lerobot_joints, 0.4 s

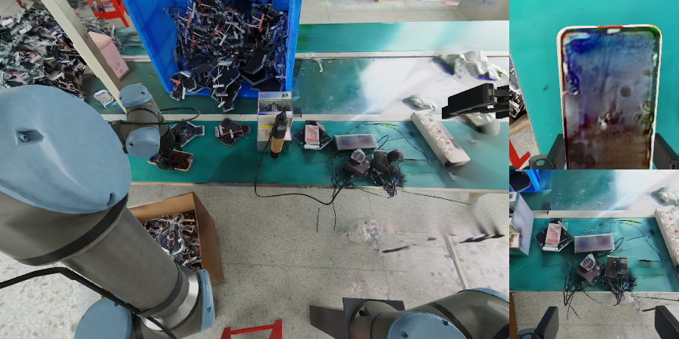R joints -72 -54 -111 -79 83 15, 374 -365 427, 47 0 -88, 1 -100 1, 88. L joints -70 -107 -119 -46 89 -60, 510 344 32, 0 0 -100, 98 -19 0, 76. Camera 71 -4 738, 49 6 -87, 5 -100 -4
{"right_j1.pos": -72.3, "right_j2.pos": -54.3, "right_j3.pos": -110.6, "right_j4.pos": -79.1, "right_j5.pos": 82.9, "right_j6.pos": 14.5, "right_grip.pos": 100, "left_j1.pos": -70.1, "left_j2.pos": -106.8, "left_j3.pos": -118.6, "left_j4.pos": -45.9, "left_j5.pos": 89.3, "left_j6.pos": -59.7, "left_grip.pos": 87}

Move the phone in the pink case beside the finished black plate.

{"right_j1.pos": -72.3, "right_j2.pos": -54.3, "right_j3.pos": -110.6, "right_j4.pos": -79.1, "right_j5.pos": 82.9, "right_j6.pos": 14.5, "right_grip.pos": 100, "left_j1.pos": -70.1, "left_j2.pos": -108.8, "left_j3.pos": -119.5, "left_j4.pos": -43.2, "left_j5.pos": 89.3, "left_j6.pos": -59.7, "left_grip.pos": 69}
